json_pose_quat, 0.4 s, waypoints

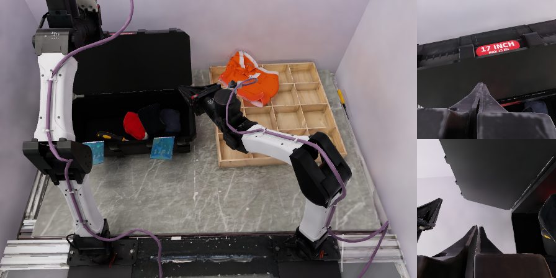R 427 61 252, 86 51 -9, -8 -4 -100, 4. L 533 297 376, 90 -11 -43, -13 -99 -2, 0. Camera -180 16 949, 52 -3 -85, -2 -100 2
{"right": {"position": [0.427, 0.061, 0.252], "rotation": [0.587, -0.640, 0.366, -0.335], "gripper": 0.004}, "left": {"position": [0.533, 0.297, 0.376], "rotation": [0.026, 0.844, -0.058, 0.532], "gripper": 0.000}}

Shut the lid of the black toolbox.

{"right": {"position": [0.427, 0.061, 0.253], "gripper": 0.003}, "left": {"position": [0.618, 0.284, 0.347], "rotation": [0.006, 0.803, -0.012, 0.595]}}
